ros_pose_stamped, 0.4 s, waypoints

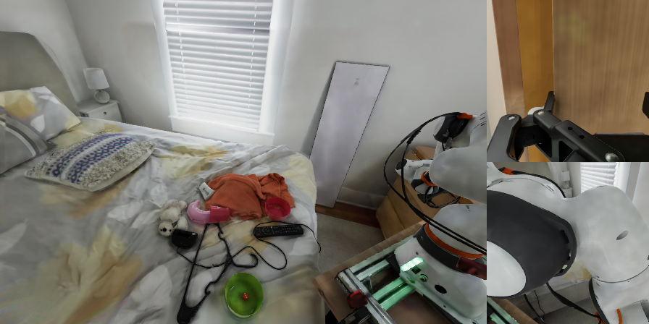R 185 -713 -36, -55 -66 -51, 34 39 -86, 89. Camera -52 661 691, 75 -37 -56, -41 -91 5
pose: {position: {x: 0.1855, y: -0.7133, z: -0.0355}, orientation: {x: -0.299, y: -0.817, z: 0.464, w: 0.166}}
gripper: {position: 0.0892}

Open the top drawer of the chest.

pose: {position: {x: 0.2523, y: -0.6342, z: -0.0397}, orientation: {x: -0.301, y: -0.865, z: 0.379, w: 0.132}}
